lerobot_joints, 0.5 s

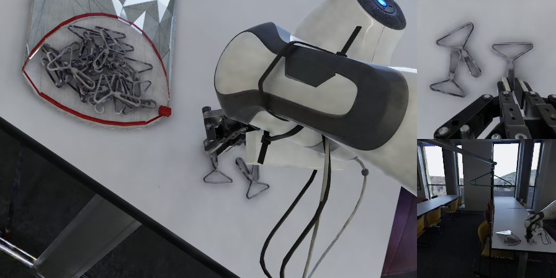R joints -26 46 3 -94 -3 141 -17, 626 -267 15, 0 0 -100, 9 100 0, 12. Camera 302 210 696, 38 -52 -76, -22 -85 47
{"j1.pos": -26.0, "j2.pos": 46.4, "j3.pos": 3.4, "j4.pos": -94.4, "j5.pos": -2.6, "j6.pos": 141.0, "j7.pos": -16.6, "grip.pos": 14}

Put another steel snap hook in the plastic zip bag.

{"j1.pos": -26.5, "j2.pos": 39.2, "j3.pos": 3.9, "j4.pos": -96.4, "j5.pos": -2.0, "j6.pos": 135.7, "j7.pos": -17.0, "grip.pos": 1}
